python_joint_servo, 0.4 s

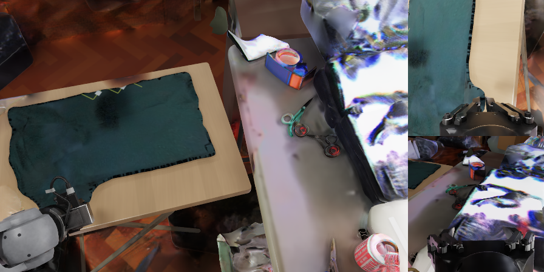R joints -106 25 93 86 36 -27 -68, 426 -565 233, 72 39 -58, 50 -86 5, 88. L joints 110 23 -55 -124 -51 41 -1, 466 297 79, 55 -1 -84, -80 -30 -52, 9. Camera 115 0 940, 54 -2 -84, -3 -100 0
right.servo_j([-1.851, 0.431, 1.618, 1.501, 0.634, -0.466, -1.184])
right.gripper.move(0.088)
left.servo_j([1.920, 0.397, -0.955, -2.165, -0.886, 0.723, -0.012])
left.gripper.move(0.009)

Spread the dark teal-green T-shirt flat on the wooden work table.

left.servo_j([2.007, 0.397, -0.850, -2.235, -0.921, 0.641, -0.343])
left.gripper.move(0.000)
